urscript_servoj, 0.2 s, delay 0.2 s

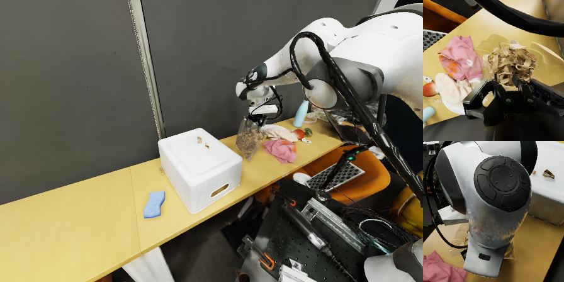R joints 2 53 -44 -82 33 116 -1, 600 -359 146, -11 -2 -99, 71 70 -9, 47. Camera 304 386 568, 54 -64 -55, -75 -66 2
servoj([0.0417, 0.9167, -0.7678, -1.4336, 0.5719, 2.0332, -0.0115])
rq_move(120)

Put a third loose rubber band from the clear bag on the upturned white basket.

servoj([0.0414, 0.9125, -0.7692, -1.4340, 0.5695, 2.0205, -0.0129])
rq_move(248)
